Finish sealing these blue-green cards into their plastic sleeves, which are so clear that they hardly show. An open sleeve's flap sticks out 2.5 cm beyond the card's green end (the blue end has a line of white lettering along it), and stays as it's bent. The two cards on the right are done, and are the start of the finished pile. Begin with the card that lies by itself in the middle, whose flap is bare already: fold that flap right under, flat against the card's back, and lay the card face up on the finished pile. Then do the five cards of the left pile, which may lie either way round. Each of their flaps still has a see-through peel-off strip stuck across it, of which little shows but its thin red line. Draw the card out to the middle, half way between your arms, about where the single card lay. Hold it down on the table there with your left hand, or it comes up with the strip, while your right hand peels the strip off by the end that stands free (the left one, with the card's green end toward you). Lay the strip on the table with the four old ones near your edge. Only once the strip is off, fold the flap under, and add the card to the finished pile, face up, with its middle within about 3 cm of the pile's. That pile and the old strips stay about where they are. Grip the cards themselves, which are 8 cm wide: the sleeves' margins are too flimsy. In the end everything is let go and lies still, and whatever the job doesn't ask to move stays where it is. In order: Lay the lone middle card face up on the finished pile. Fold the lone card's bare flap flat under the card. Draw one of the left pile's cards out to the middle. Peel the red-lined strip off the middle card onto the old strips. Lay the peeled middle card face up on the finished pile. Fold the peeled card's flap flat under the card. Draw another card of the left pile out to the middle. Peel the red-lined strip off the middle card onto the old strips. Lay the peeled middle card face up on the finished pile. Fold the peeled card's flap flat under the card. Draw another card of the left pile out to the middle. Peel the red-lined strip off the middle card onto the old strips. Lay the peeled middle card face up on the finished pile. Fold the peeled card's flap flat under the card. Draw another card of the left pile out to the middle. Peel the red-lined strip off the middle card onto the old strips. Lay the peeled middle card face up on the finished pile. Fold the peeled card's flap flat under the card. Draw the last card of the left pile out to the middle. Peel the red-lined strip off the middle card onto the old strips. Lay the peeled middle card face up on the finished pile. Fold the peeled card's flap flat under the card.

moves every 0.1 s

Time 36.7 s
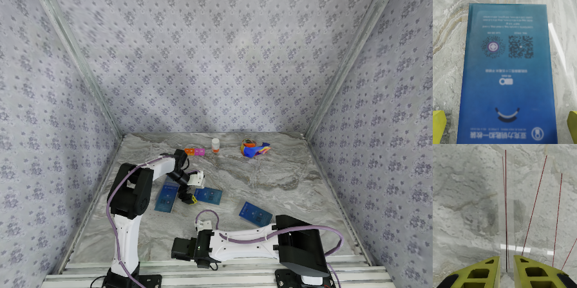C547 R497701296499595532598495518010 L485702356561578485479498402091

R480493508507499507491 L501496498
R481493508507499507491 L501496499
R481493508507499507491 L500497500
R483493508506499506491 L501497500
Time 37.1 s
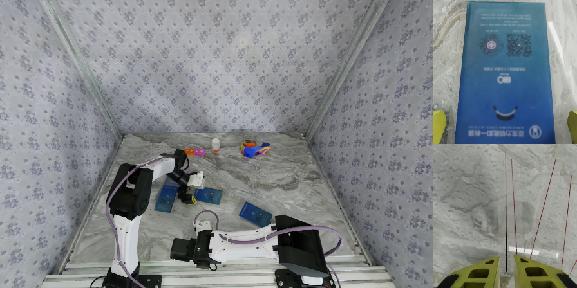C547 R495701296496594533598498519010 L485702355560578486479498402092

R487493508506499504491 L501497500
R491493507504499503491 L502497500
R493493505503499502491 L502497501
R495495502 L502497501
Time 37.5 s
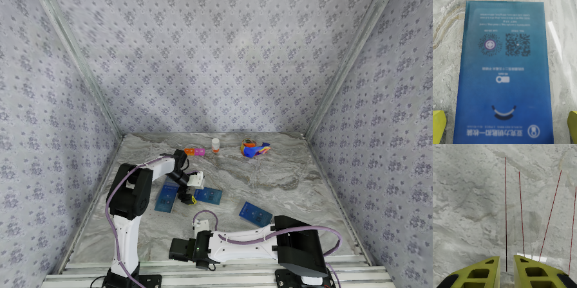C547 R493700298494593537598499518010 L485702355560579486479498402092

R497496501 L501497501
L502497501
L502497501
L502497501
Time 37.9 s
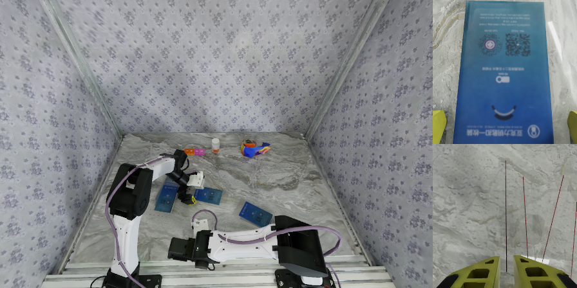C547 R492699298493593537598500519010 L485702355560579486479498402092

L501497501
R500500499500500500515 L502492503
R500500499500500500515 L504488505
R500498499500500500513 L504473506
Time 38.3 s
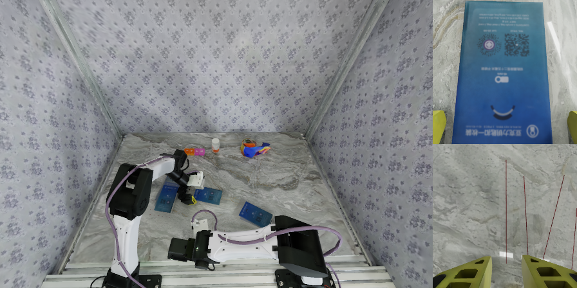C547 R492699298493593537598500519023 L484702355560579485479497402092

R500496500 L504459508
R501485500 L499443508502493498500
R502476500 L493434505501487496500
R505469506499497499500 L482438501501473494500
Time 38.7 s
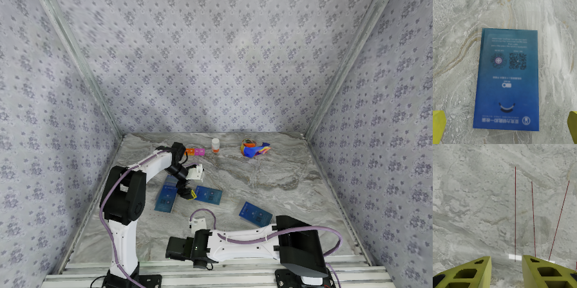C547 R489696299491592537598502520024 L484688356561578490485499401092

R509465512499493497500 L472449501500461492500
R512469529498483497507 L463469501500448489500
R512473545496475497507 L462480510504440487500
R511481564494463496524 L462486519508436486500
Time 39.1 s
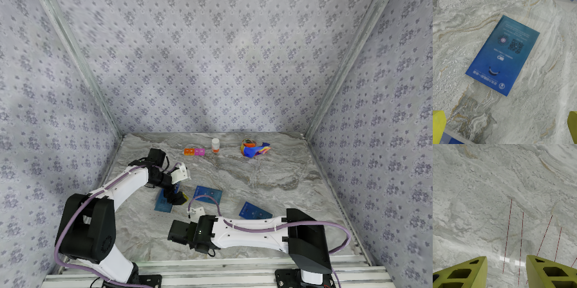C547 R491690309489593535594498534035 L471681347563576517534493406092

R505488573493452497521 L460484528513434487500
R496490575493443498538 L464480535516440490500
R489493576493438500527 L466477537518445491500
R487505567493438499528 L474475537517459493500
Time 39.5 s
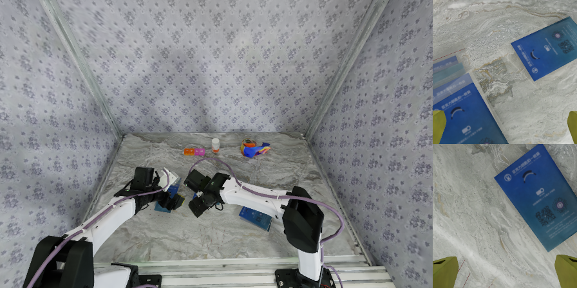C547 R492685339479594526571496570080 L459683347545572552579495439092

R493516555492441496515 L480476532515469495500
R499523533491451495509 L490476528514482496500
R501525517491460496500 L496478523513489497500
R503523499491473498500 L499480520511494498500
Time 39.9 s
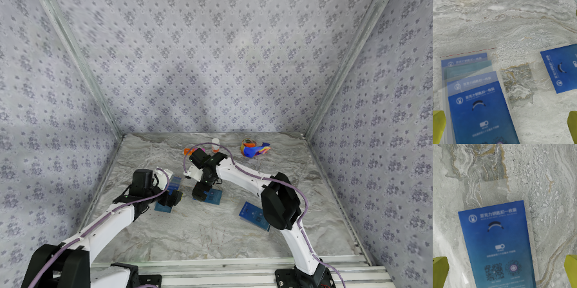C547 R490690356477596516538494592092 L455682350536570562589496454092

R503518491492484500500 L501480518511497499500
R502511489492491501500 L502480518511498499500
R502508490493496501500 L503479517511499499500
R503508491492498501500 L503481516510499499500
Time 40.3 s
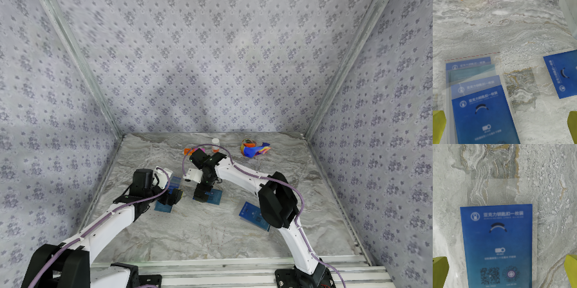C547 R490693355476596512525494597092 L455681351534568565590497456092

R503508491492499501500 L502483513508499499500
R503508491492499501500 L501486511507500499500
R503508491492499501500 L501489508505500499500
R503507493493500501500 L501492506503500500500
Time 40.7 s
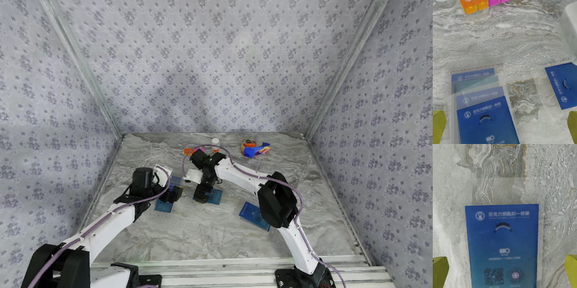C547 R490694354476597509524497597092 L456678353534564569590498457092

R503505495495500501500 L500494503
R503502497497500501500 L500496502
R502501498 L500498501
R502501498
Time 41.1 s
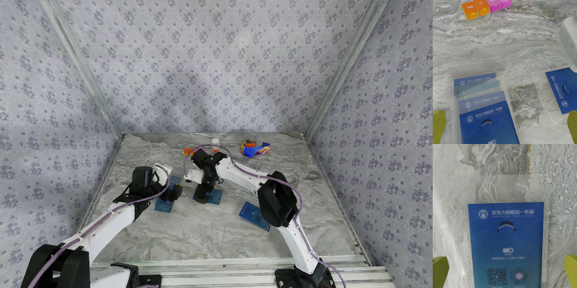C547 R490694354474596506524501597092 L456677354534563570590499457092

R502501498
R502501498
L500502499
L500502498
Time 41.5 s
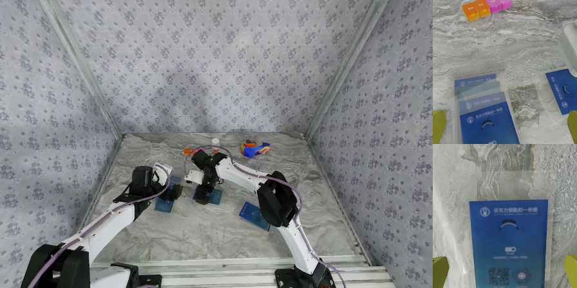C547 R491695353475597505524502597092 L456676355534563570590499457092

R500498501 L500502498
R500498501 L500502498
R500498501 L500502498
R500498501 L500502499
R499497501 L500502499
R499497501
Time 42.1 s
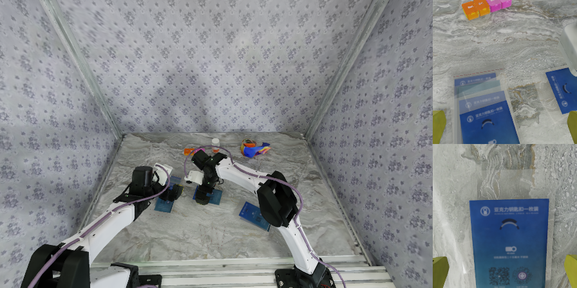C547 R491695353475597504524502597092 L456677354534563570590499457092

R499497501
R499497501
R500500501
R500503502
R500510503
R500515505
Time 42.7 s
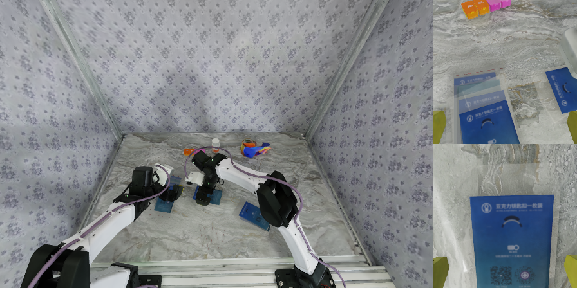C547 R492697352477597503524503597092 L456677354534563569590499457092

R499517506
R497516508
R495515509503500502500
R495515509503500502500
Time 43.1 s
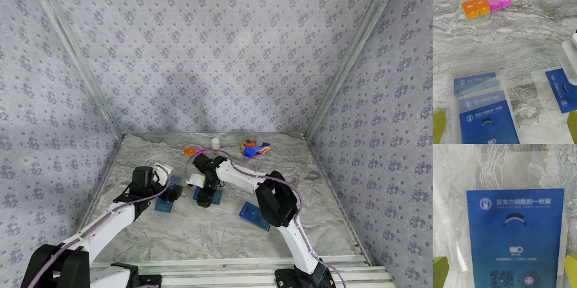C547 R492700351477597503524503597092 L456677354534563569590499457092

R495513508
R496512508
R496511507
R496510507
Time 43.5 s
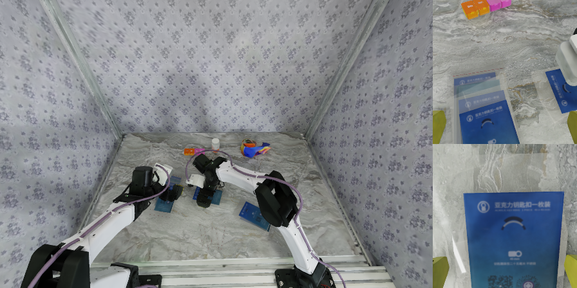C547 R492701352476597504524502597092 L456677354534563569590499457092

R497510507
R497510506
R498510505
R499508504
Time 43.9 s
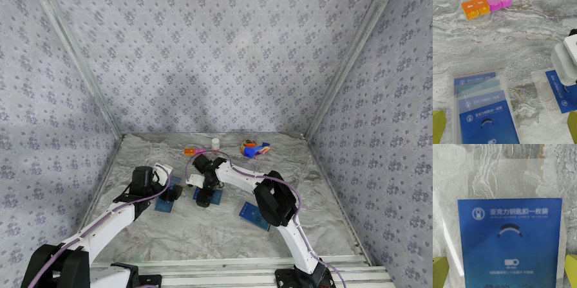C547 R491702353475597505524501597092 L456677354534563569590499457092

R500505503
R500502502
R501502501
R501502500
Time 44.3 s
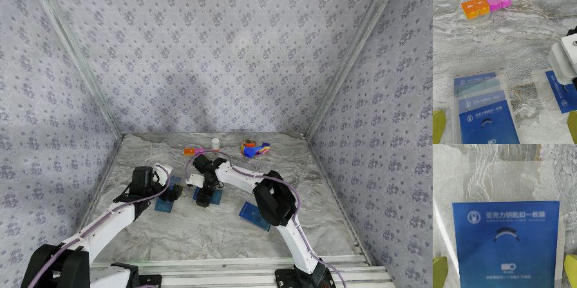C547 R491703354475597505524501597092 L456677354534563569590499457092

R501502499
R501502500
R501502499
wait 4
R501501499499500499484
R501501499499500499484
R501501499499500499491
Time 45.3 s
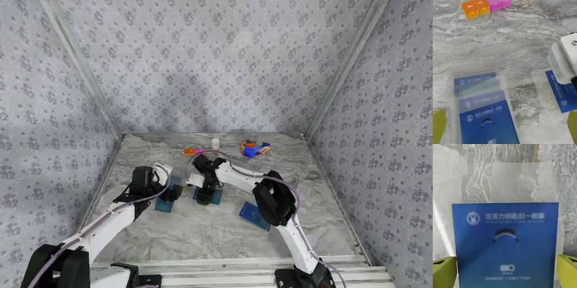C547 R491703354475597506524500597077 L456677354534563569590499457092

hold
hold
hold
R501501499499500500488
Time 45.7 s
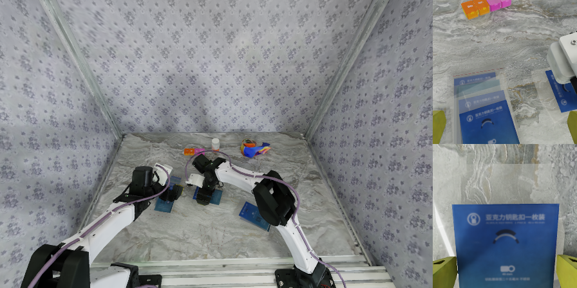C547 R491703354475597506524500597076 L456677354534563569590499457092

R501501499499500500488
R501501499499500499490
R501501499499500499491
R502501499499500499491
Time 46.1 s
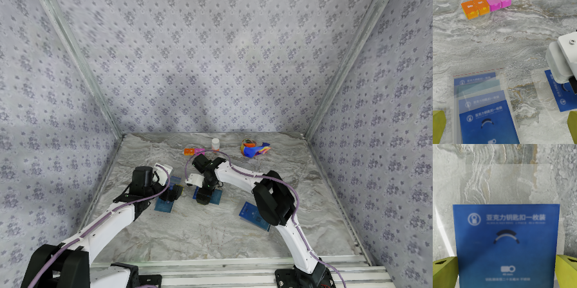C547 R490703354475597506524500597075 L456677354534563569590499457092

R502501498
R502501498
R502498498 L500500500
R502495498 L500499500
R503485498499503499490 L503498497501500499500
R504476498500505499490 L506497494
R508464497499516498490 L516496484503500498496
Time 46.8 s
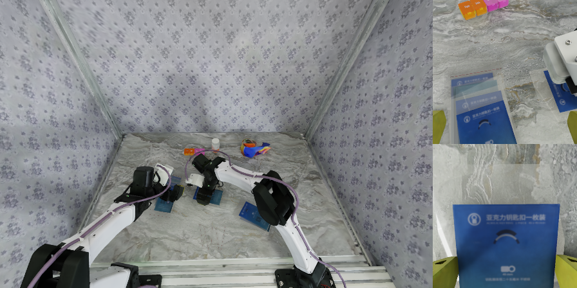C547 R491703354476597504524502597075 L457677354535563569590499456092

R509453499500526499490 L524495475505499497500
R512448500501542499490 L535497461507498496477
R513445502503553499490 L540498455508497495479
R515446503504563500490 L542499453510494494460
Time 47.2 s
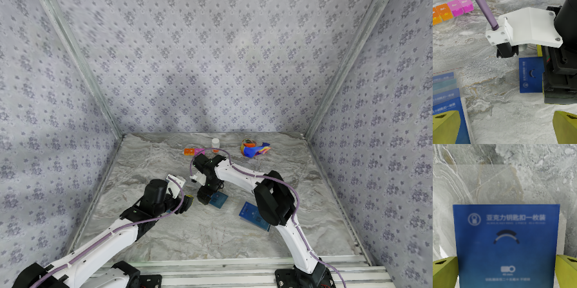C547 R498701352489599504559503580075 L473676340542559569586500448062

R516446504505568501490 L541498456511492493466
R516450503506571502490 L536497461511489493460
R516454503505572502490 L531496467511487492472
R516457503505571502490 L521494480510486492473
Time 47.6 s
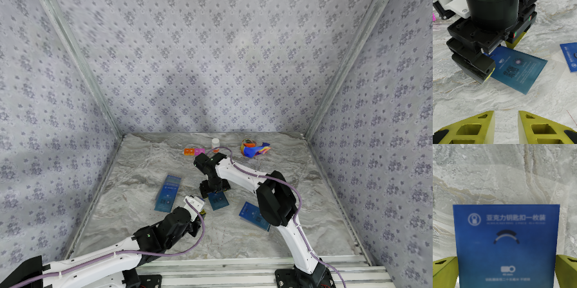C547 R505697352501600507596498528075 L491676323547551572583502445009

R516459503505571503490 L513497491508485493485
R514464502504562503490 L503500506506486495500
R515468502504554503490 L499498514505488495500
R511469504505538503490 L498494516504492495500
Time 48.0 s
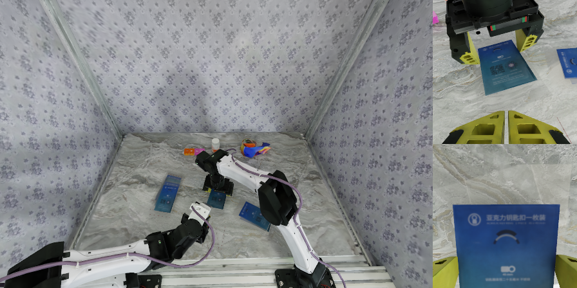C547 R508695351506600504597495477075 L495677321542548577587503451000

R506471503505526504490 L500492514503494495500
R502471503506515504490 L499491511503495495500
R500471503506509504490 L499491509502496496500
R499471503506506504490 L498492508502496496500
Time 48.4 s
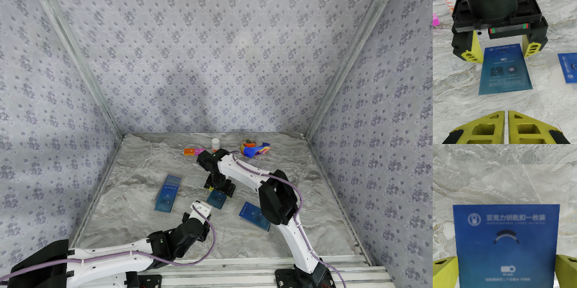C547 R510695351507600503591495459075 L496677323542547578588502452000

R499471503506504504490 L497493507502496496500
R499471503506503504490 L497494507502496497500
R499471504506502504490 L497494506502496497500
R499473504506501504490 L497495505502497498500
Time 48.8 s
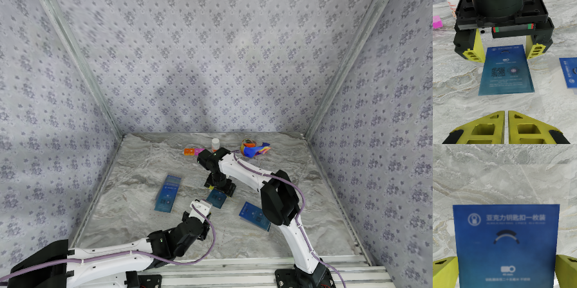C547 R510693351507600504590496456075 L496676324541545579588502453000

R499480504505501503490 L498497504501498498500
R499490503 L499498502
hold
R500504500
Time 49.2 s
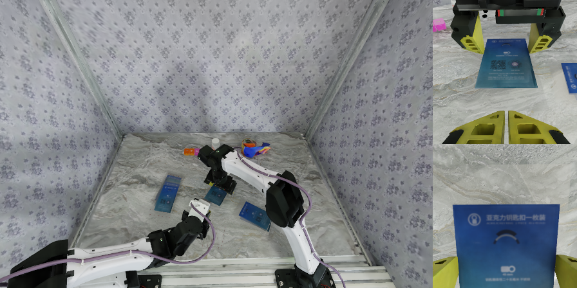C547 R510686352503600509589501455075 L495675325540544581589500455000

R500505500
R500505500
R500505500
R500504500
R500504500
R500504500
R500504500
R500504500
R500504500 L501501503
R500504500 L503501507
R500504500 L507501513
R500504500 L512500519
